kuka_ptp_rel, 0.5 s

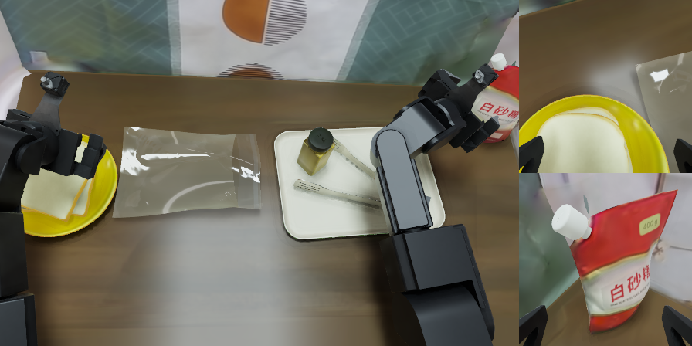R joints -33 -2 8 -66 16 -65 36, 564 -331 146, 51 -81 -29, -85 -53 0, 89. L joints 21 -29 4 83 34 -26 -75, 502 357 105, 53 -18 -83, -34 -94 -1, 99. Camera 138 115 760, 42 -9 -90, -4 -100 8

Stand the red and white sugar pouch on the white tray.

R: PTP_REL {A1 -11.62, A2 -2.13, A3 -10.67, A4 21.13, A5 -14.71, A6 -6.35, A7 -27.86}
R: GRIP(89.7)
L: GRIP(99.6)
